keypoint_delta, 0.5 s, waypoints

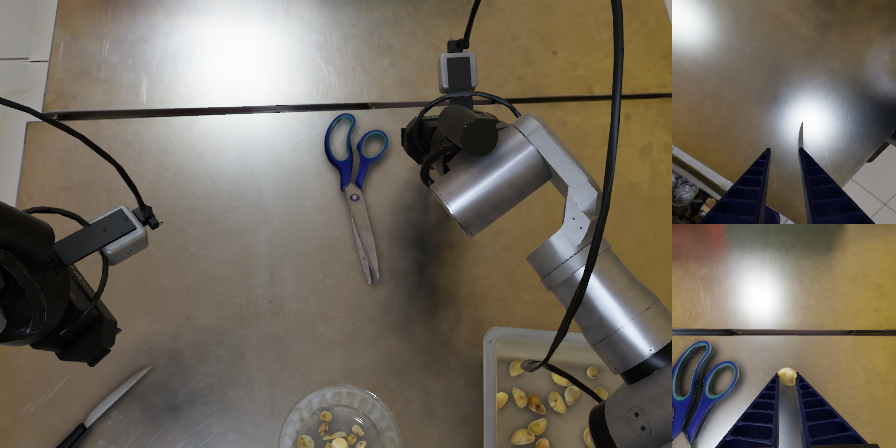R 155 807 494, -7 71 70, 100 1 9, 17. L -227 721 203, 20 96 17, 65 0 -76, 31. Camera 864, 2 92 40, 100 -2 0

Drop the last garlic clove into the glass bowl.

R469465403498525466485523473 L500500500503500496497500503
